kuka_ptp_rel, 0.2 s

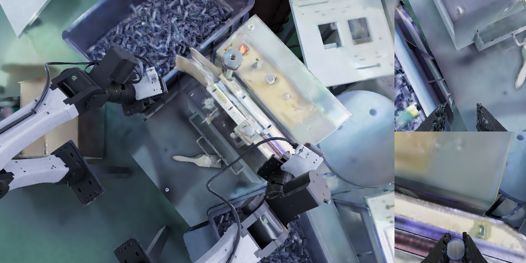R joints 0 109 101 -38 -14 -13, 523 -149 296, 68 23 -70, 32 -95 -1, 13. L joints 10 81 63 -47 14 27, 334 204 222, 45 -18 -88, -36 -93 0, 28. Camera 316 -47 953, 9 13 -99, 81 -59 0

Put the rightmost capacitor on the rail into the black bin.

R: PTP_REL {A1 -0.04, A2 0.67, A3 4.52, A4 -3.80, A5 0.02, A6 -0.03}
R: GRIP(11.3)
L: PTP_REL {A1 0.07, A2 0.37, A3 0.38, A4 -0.36, A5 -0.03, A6 -0.06}
L: GRIP(28.8)
